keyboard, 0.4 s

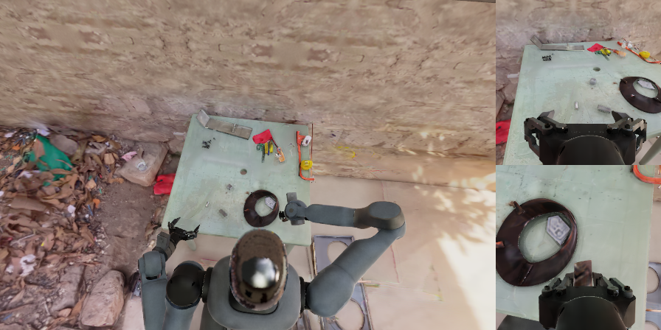R 221 1360 482, -2 97 25, 100 0 7, 33. L -256 1248 417, 32 56 76, 93 -3 -37, 103. Camera 1430, 2 86 51, 100 -2 0

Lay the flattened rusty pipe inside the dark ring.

R> a48 f1 w29 q16 x33
